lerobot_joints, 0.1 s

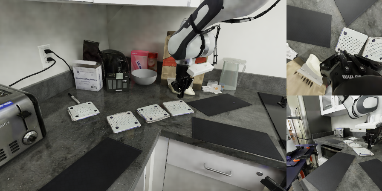R joints -12 43 7 -93 -10 138 -18, 692 -77 64, 2 -3 -100, -29 96 -4, 11. Camera 42 357 447, 84 -30 -46, -33 -95 3
{"j1.pos": -12.1, "j2.pos": 43.3, "j3.pos": 7.0, "j4.pos": -92.9, "j5.pos": -9.6, "j6.pos": 137.6, "j7.pos": -18.5, "grip.pos": 13}

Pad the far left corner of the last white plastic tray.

{"j1.pos": -9.9, "j2.pos": 42.7, "j3.pos": 8.2, "j4.pos": -92.9, "j5.pos": -8.4, "j6.pos": 136.2, "j7.pos": -15.5, "grip.pos": 0}
